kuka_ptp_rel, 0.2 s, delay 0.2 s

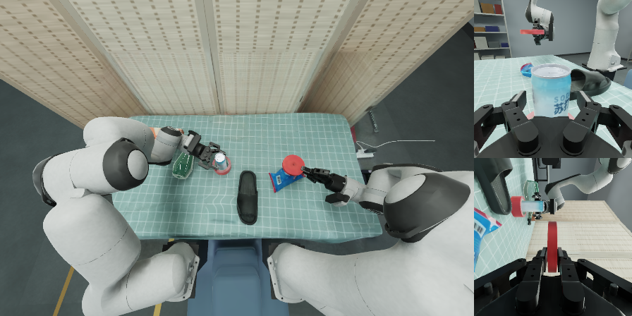R joints -33 18 -17 -144 69 78 61, 374 -314 195, 43 90 0, 0 0 100, 15. L joints 14 40 -9 -113 -56 90 109, 453 69 104, -39 -90 -17, -92 40 0, 76. Camera 150 -21 876, 38 1 -92, 1 -100 -1

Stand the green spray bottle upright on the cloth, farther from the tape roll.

R: PTP_REL {A1 3.55, A2 -0.97, A3 3.92, A4 -0.90, A5 2.67, A6 1.98, A7 0.78}
R: GRIP(0.2)
L: PTP_REL {A1 1.04, A2 -0.19, A3 1.75, A4 3.34, A5 1.86, A6 -3.79, A7 -1.03}
L: GRIP(80.3)
